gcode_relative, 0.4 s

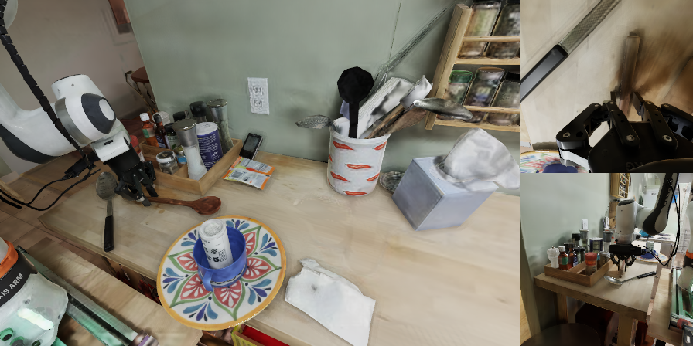R 338 31 13, 6 -21 -98, 96 27 0, 33. Camera 22 -546 469, 69 43 -58, 48 -87 -8

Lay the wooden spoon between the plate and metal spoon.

G91 G1 X-2.5 Y8.7 Z42.3 A0.0 B0.0 C0.1 S33.6
